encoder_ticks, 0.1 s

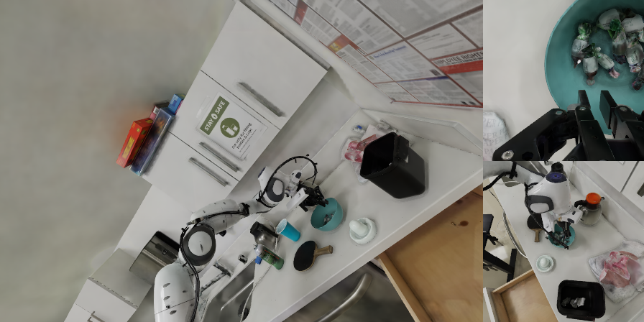R joints 10 46 -14 -81 5 134 -15, 765 -27 91, 14 -10 -99, -19 97 -13, 18. Camera 108 -664 597, 66 75 -7, 40 -43 -81
2160,2571,1892,1124,2105,3573,1877,18

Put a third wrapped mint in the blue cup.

2159,2578,1894,1121,2106,3585,1875,26
